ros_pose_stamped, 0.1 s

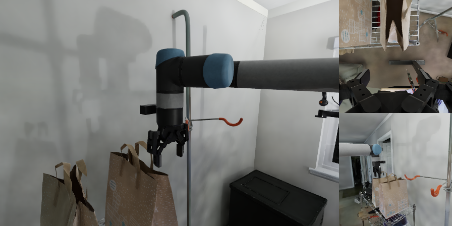R 460 236 360, 1 0 -100, 0 -100 0, 85. Camera 140 559 576, 69 -70 -17, -71 -70 0
pose: {position: {x: 0.4596, y: 0.2364, z: 0.3604}, orientation: {x: 1.000, y: 0.002, z: 0.007, w: 0.002}}
gripper: {position: 0.0849}

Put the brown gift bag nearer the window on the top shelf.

pose: {position: {x: 0.4264, y: 0.2350, z: 0.3862}, orientation: {x: 1.000, y: 0.002, z: 0.010, w: 0.002}}
gripper: {position: 0.0850}
